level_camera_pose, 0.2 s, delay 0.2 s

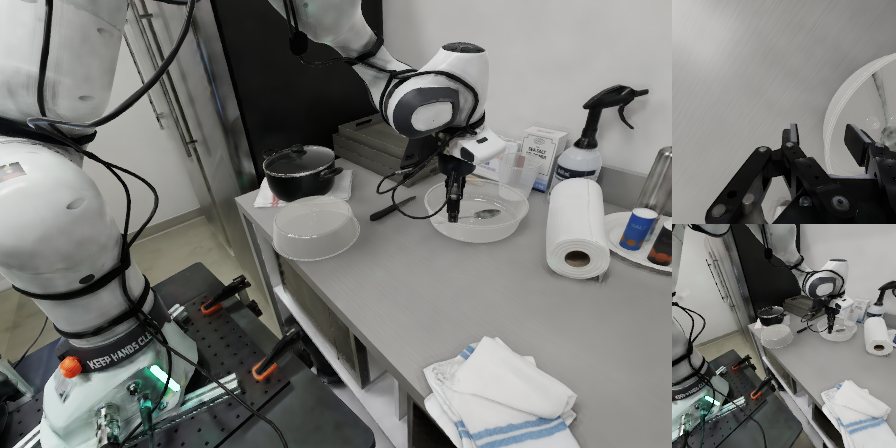R 218 419 639, 6 99 12, 33 -13 93, 45. Camera 540, -7 55 83, 99 12 0
R554605410506599512533487593045

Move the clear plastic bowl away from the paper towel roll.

R572607410503598517519483597045
